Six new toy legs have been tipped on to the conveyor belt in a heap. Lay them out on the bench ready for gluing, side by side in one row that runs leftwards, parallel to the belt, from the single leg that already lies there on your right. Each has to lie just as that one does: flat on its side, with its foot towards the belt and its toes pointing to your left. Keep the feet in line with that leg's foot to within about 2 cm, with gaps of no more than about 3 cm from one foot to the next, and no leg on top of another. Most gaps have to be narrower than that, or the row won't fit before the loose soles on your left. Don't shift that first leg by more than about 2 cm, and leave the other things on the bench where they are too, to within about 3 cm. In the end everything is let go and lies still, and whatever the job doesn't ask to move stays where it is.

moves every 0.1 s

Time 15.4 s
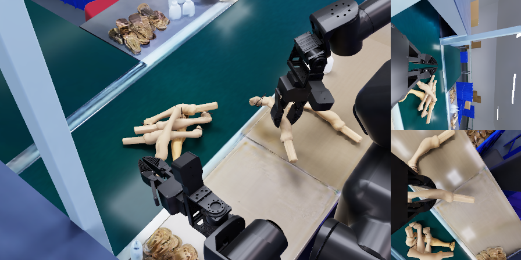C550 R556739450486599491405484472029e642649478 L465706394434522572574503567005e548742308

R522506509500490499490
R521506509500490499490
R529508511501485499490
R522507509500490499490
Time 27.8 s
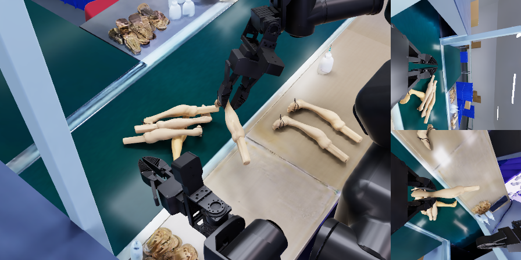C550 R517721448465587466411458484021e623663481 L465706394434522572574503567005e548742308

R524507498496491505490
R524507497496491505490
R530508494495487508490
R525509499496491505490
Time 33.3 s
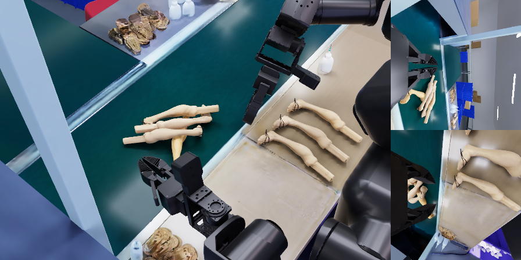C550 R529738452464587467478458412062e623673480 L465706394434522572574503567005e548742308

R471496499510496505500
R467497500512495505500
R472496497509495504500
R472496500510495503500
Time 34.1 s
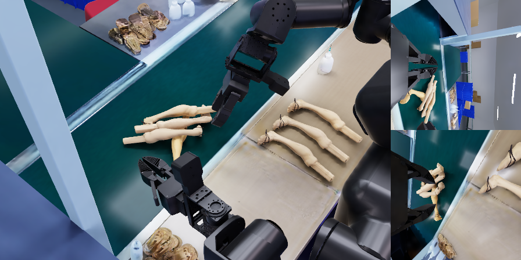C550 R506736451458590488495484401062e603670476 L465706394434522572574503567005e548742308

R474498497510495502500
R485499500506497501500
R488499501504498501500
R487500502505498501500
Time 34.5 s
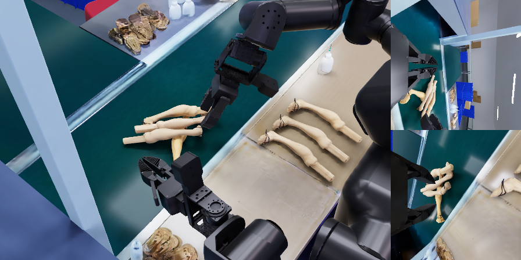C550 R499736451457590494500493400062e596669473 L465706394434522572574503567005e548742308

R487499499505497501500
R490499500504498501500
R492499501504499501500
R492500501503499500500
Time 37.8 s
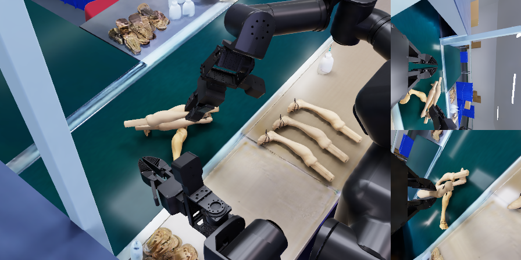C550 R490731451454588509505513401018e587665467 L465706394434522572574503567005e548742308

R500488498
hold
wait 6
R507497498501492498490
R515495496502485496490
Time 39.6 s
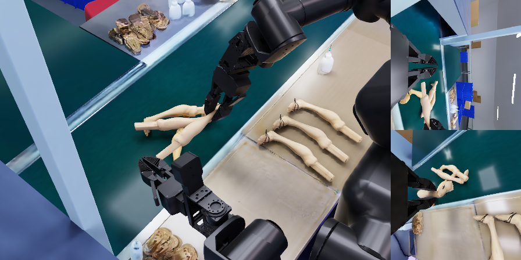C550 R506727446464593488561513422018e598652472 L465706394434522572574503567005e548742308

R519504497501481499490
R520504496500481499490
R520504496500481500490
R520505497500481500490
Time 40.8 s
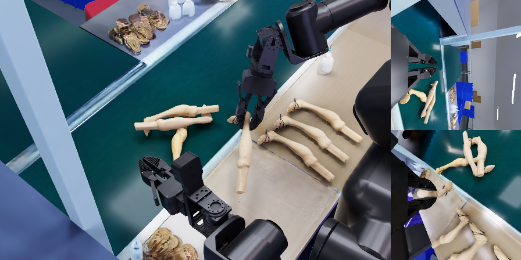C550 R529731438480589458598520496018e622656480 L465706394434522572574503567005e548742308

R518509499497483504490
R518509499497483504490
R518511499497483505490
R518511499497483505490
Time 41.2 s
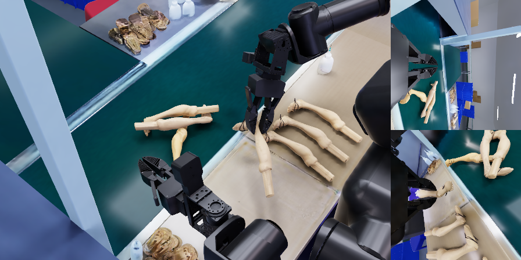C550 R535733436485585450595527518018e626660481 L465706394434522572574503567005e548742308

R518512499496483505490
R516513499496483506490
R515515500496484506490
R512515499495485507490
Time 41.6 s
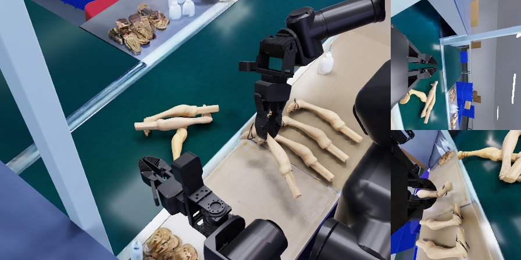C550 R543737435492580441582539541018e625666481 L465706394434522572574503567005e548742308

R509517499495485508490
R507519500495484508490
R504520501495484508490
R502521501495485508490
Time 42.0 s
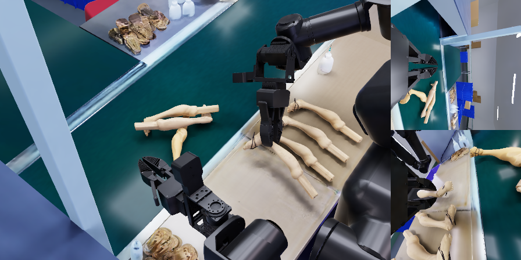C550 R546744434497574433565552555018e619674480 L465706394434522572574503567005e548742308

R501523502496490506490e484530493
R499524502497494504490e489532492
R499521501498497502490
R499515500
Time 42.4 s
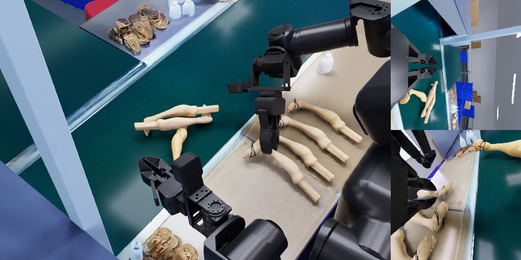C550 R546752434499571430557558558018e613683477 L465706394434522572574503567005e548742308

R500508501501501500514
R500504501501500500513e503507499
R500501500500500500511e501506499
R500501499499500500505
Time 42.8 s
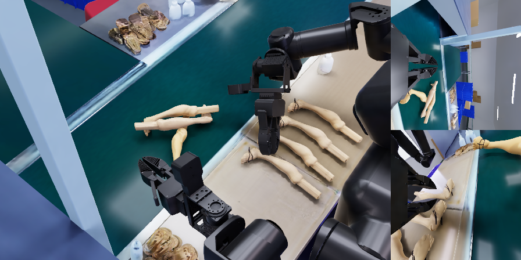C550 R546753434499572430557558558029e614685477 L465706394434522572574503567005e548742308

hold
hold
hold
R506489509
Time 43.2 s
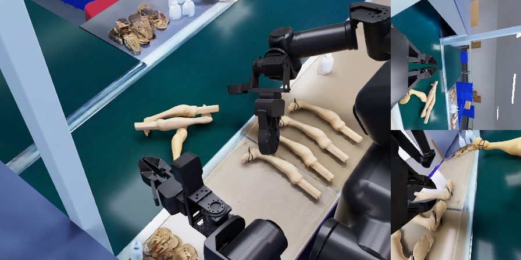C550 R546753434499571430557558558030e614685477 L465706394434522572574503567005e548742308

R511476517
R508463520501501500532
R505457516501500500532e513483506
R502474509501499500525e508493503
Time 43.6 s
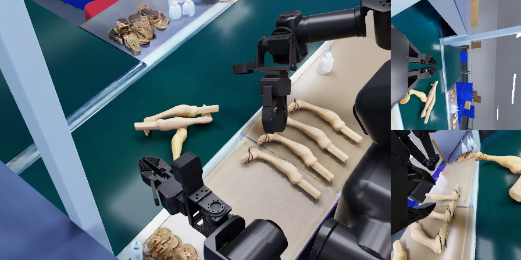C550 R549740441499572430558557558054e618678479 L465706394434522572574503567005e548742308

R500492502500500501509
hold
hold
hold
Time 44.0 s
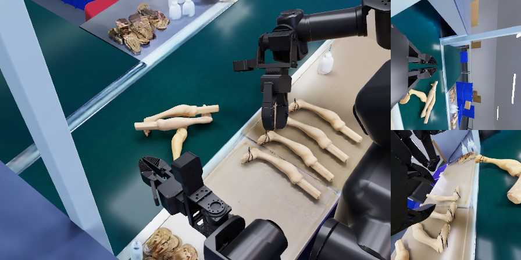C550 R549738441499572430557558558062e619678479 L465706394434522572574503567005e548742308

hold
R497501502501506495500
R494501504501513489500
R494499504501515487500
R495500504501514488500
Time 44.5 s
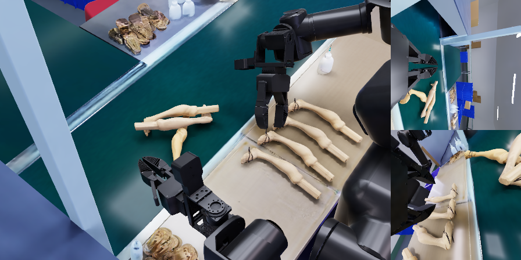C550 R546738443496573432574547547062e622675480 L465706394434522572574503567005e548742308

R495499503501514488500
R495499503501515488500
R494499503501515488500
R494499503501515488500
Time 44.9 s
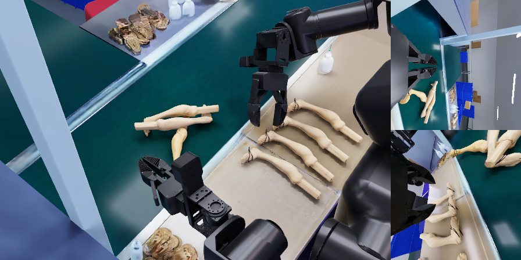C550 R543738445494575434590532529062e625672481 L465706394434522572574503567005e548742308

R494499503501515488500
R494499503500515488500
R495499503500515489500
R495499503501515489500
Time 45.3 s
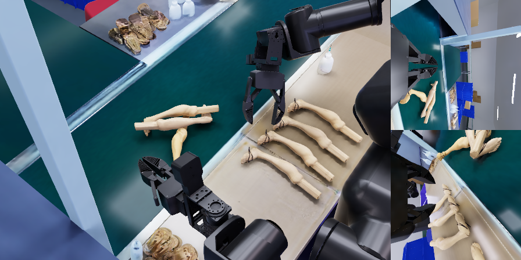C550 R540738447492577437599516507062e626669481 L465706394434522572574503567005e548742308

R493499503500515489500
R493498502500515489500
R493499502500516489500
R493499502500515490500
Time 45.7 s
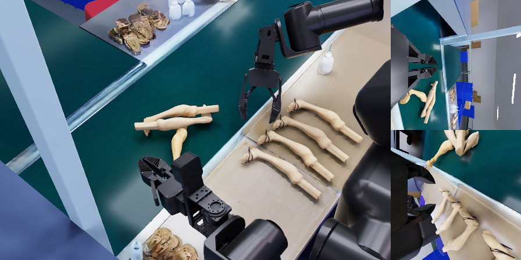C550 R537738449490578439599502486062e625666481 L465706394434522572574503567005e548742308

R493500502499515489500
R493499502499516489500
R492499503500516490500
R492499503500516490500
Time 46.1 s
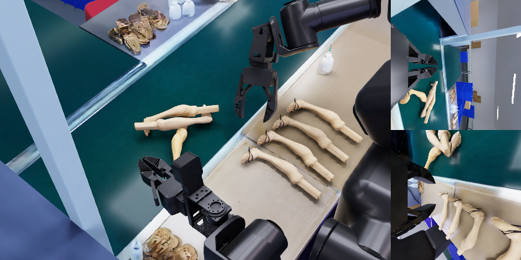C550 R534738450488580441591485461062e622663480 L465706394434522572574503567005e548742308

R493499502499516490500
R492499503499516490500
R491498505499516490500
R490497504499517491500
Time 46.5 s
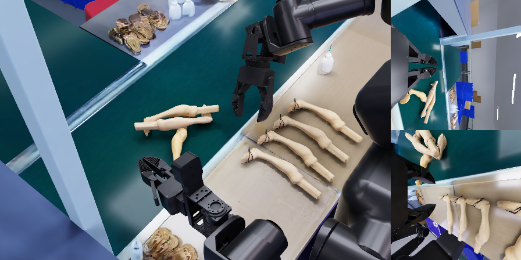C550 R531739452486581443575471441062e617661480 L465706394434522572574503567005e548742308

R491498505499517491500
R491498504499517491500
R490498504499517491500
R491498504499516491500
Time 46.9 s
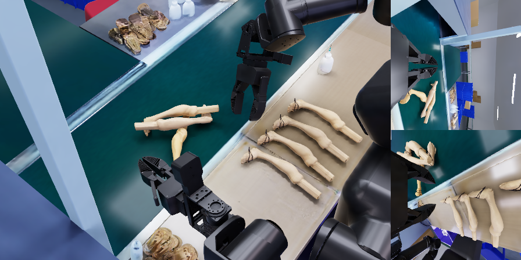C550 R529739453484582445556462427062e612659479 L465706394434522572574503567005e548742308

R491498505499517491500
R490498505498517491500
R490498504498517491500
R491499504498518492500
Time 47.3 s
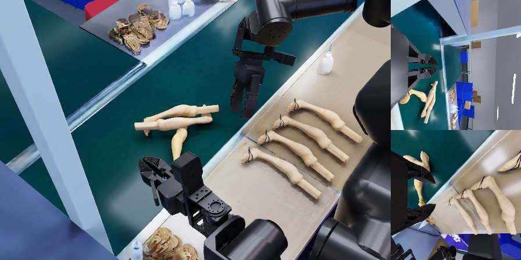C550 R525739456482584449528454415062e605659476 L465706394434522572574503567005e548742308

R491499504497518492500
R491499505497518491500
R490499504498518492500
R490499505498518492500
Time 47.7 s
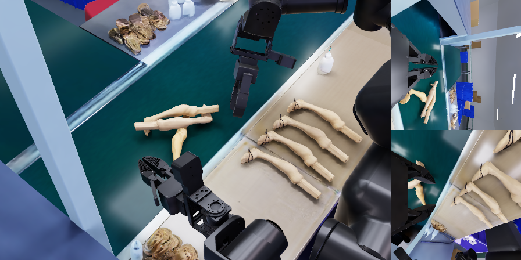C550 R522739457479585451499450413062e600661474 L465706394434522572574503567005e548742308

R492499505497518492500
R491499505497518493500
R491500506497518493500
R492501506497518492500e489496494
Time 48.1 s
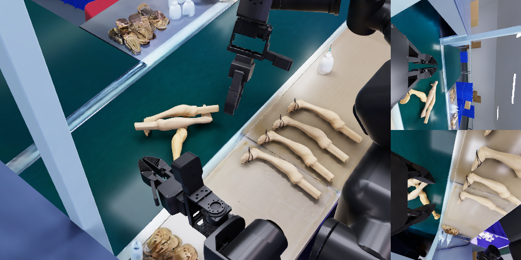C550 R518738458476585453472447420062e596662473 L465706394434522572574503567005e548742308

R493502506497518492500e492495495
R494502510498518492500
R494502509498518492500
R493502508498518492500
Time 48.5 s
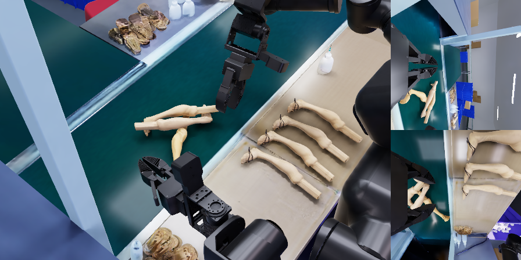C550 R515738461474586456446449433062e595661472 L465706394434522572574503567005e548742308

R494501507497517493500
R496502506497515493500
R498502504498511495500
R496501503498511495500
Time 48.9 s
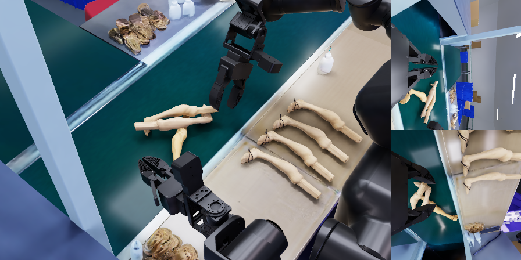C550 R513738462472586458430452447062e596660473 L465706394434522572574503567005e548742308

R495500504497514494500
R496500503498511496500
R500501501500505498500
hold
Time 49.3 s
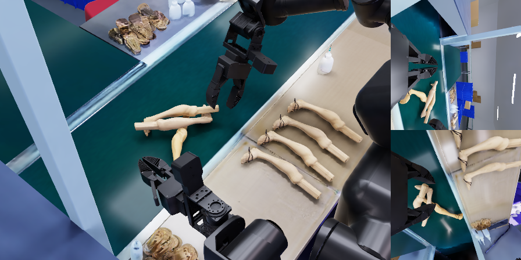C550 R512739463472587460422455457062e598659474 L465706394434522572574503567005e548742308

hold
hold
R496499503498508498500
R493499505496515495500
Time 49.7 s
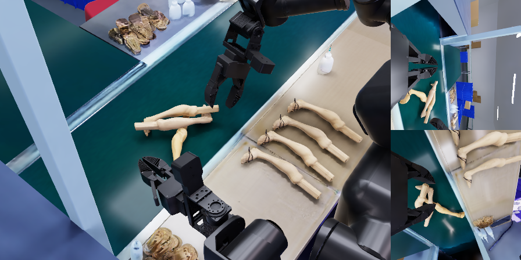C550 R510738464470587460418456465062e599658474 L465706394434522572574503567005e548742308

R494500504496517493500
R494501503496518493500
R494500502496518494500
R495501503496517494500
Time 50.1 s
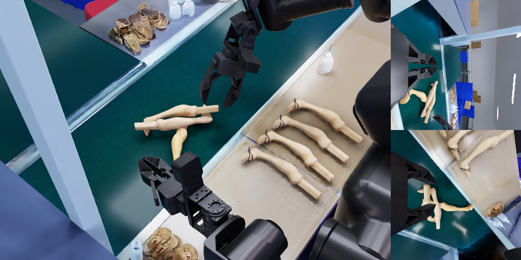C550 R507738466468587463408462491062e602655475 L465706394434522572574503567005e548742308

R495500503496517494500
R494500503495518494500
R494500503495517495500e505500502
R494501503495517495500e504501502
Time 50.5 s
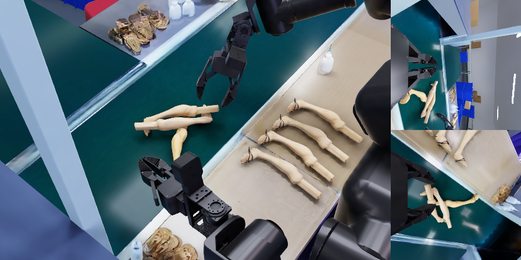C550 R505739468466588466406470518062e603654475 L465706394434522572574503567005e548742308

R492499501494518495500
R492499501495518495500
R491498502495517495500
R491498501495517496500
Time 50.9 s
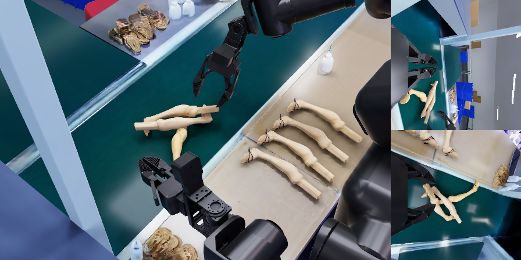C550 R502739470464588468413480545062e603653475 L465706394434522572574503567005e548742308

R490498502495517496500
R491498502495517496500
R490498503495518496500
R491498504495518496500e495505499
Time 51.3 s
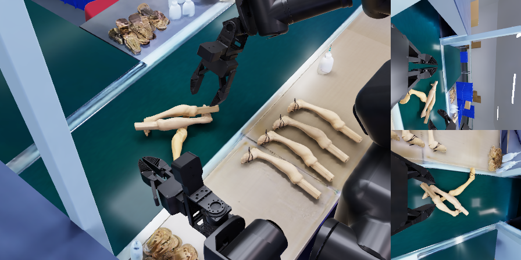C550 R499739472462588471426490567062e601652474 L465706394434522572574503567005e548742308

R490498503495518496500e494506499
R490499503493518497500
R490498503494517497500
R491499505494518497500
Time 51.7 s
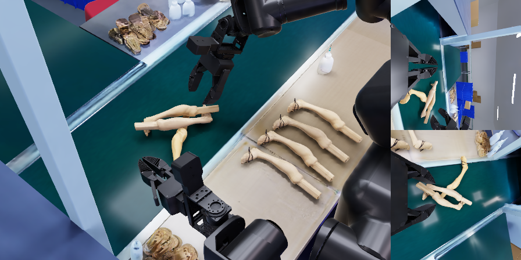C550 R496739473460588474446501584062e598654473 L465706394434522572574503567005e548742308

R490499504494518497500
R491500505494518497500
R491499504494518497500
R491499504494518497500
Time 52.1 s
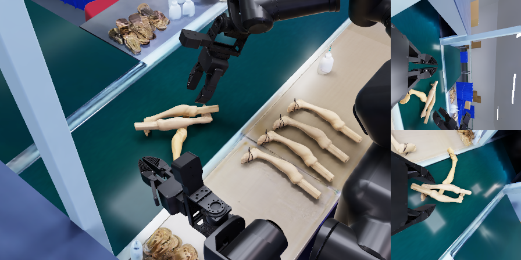C550 R493739475457587477471511595062e594656471 L465706394434522572574503567005e548742308

R491499504494517497500
R492499504494516498500
R494499503496511499500
R494500503495511498500
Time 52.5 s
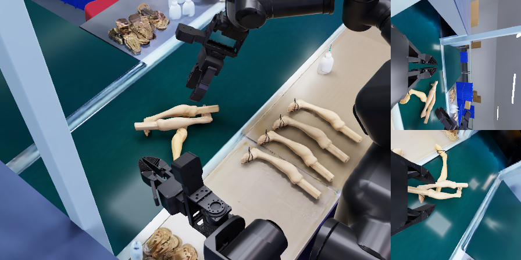C550 R490738476456587479491519598062e590658469 L465706394434522572574503567005e548742308

R493500502494514498500
R494500503496511499500e494510498
R497500502498505499500e498508499
hold
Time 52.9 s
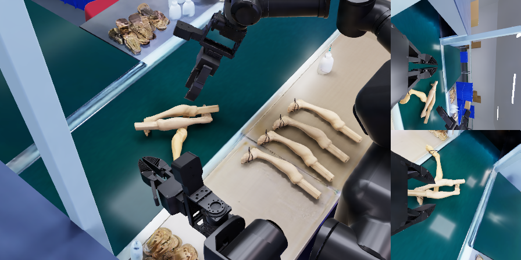C550 R489738477455587480503525597062e588660468 L465706394434522572574503567005e548742308

hold
hold
hold
R501511500496503505483
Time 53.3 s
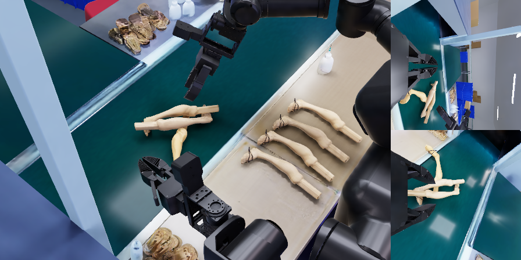C550 R488739477453586480504525597061e589662468 L465706394434522572574503567005e548742308

R502521500490506510483
R503529498486507510487
R496527494486506510495
R490522490489504508500
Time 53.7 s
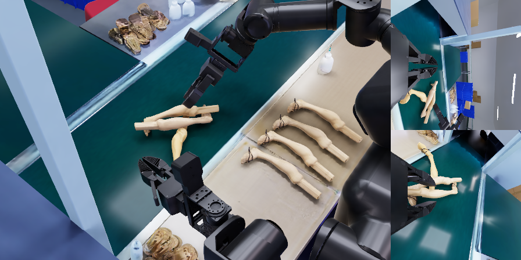C550 R487749477439574471507541591046e596672473 L465706394434522572574503567005e548742308

R488521491492503506500
R486514492495502503500
R490511494
R494504497499500500460
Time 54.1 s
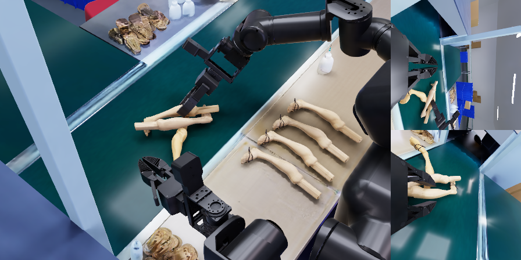C550 R483754474436570469508546588046e594677471 L465706394434522572574503567005e548742308

R499501499500500501460
R500501500500500500464
R501501500500500500470
R500501500500500500470
R501501500500500500470
R492496507
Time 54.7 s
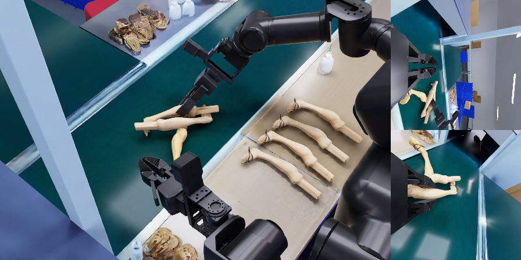C550 R482754474436570468507547588032e593677470 L465706394434522572574503567005e548742308

R483491514
R483472514
R489455512
R498445501
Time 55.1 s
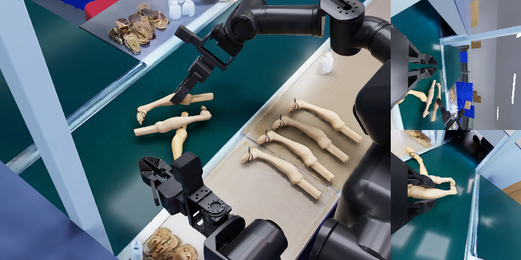C550 R478743478437571469508546589032e587672467 L465706394434522572574503567005e548742308

R504445490
R505467490e516493511
R499486494e505503503
R499499496
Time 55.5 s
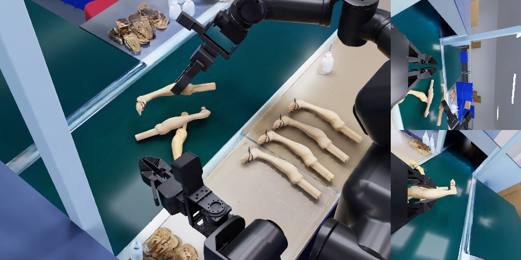C550 R479733476436570469507546588032e592669470 L465706394434522572574503567005e548742308

R499498500
R499497501
R499498501
R499498500
R499498500
hold
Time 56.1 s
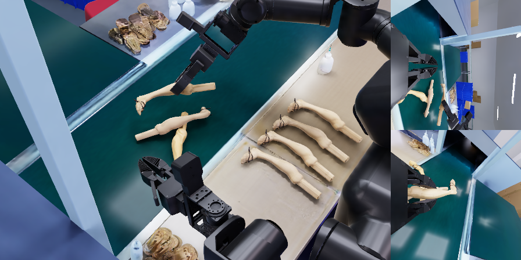C550 R479733476436570469507546588032e592669470 L465706394434522572574503567005e548742308

hold
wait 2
R513487486500504498490
R526474472500508496490
R528474465499506497490
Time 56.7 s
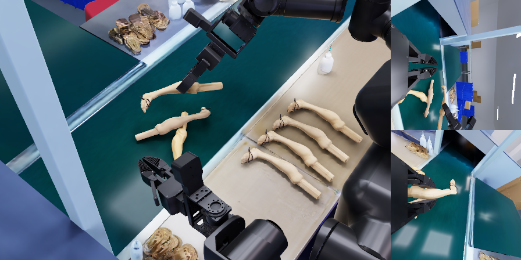C550 R485726470436573475517545588032e601668475 L465706394434522572574503567005e548742308

R524484466499503497490
R524489470499504497490
R516492480499503498490
R517496478499503498490e517510504
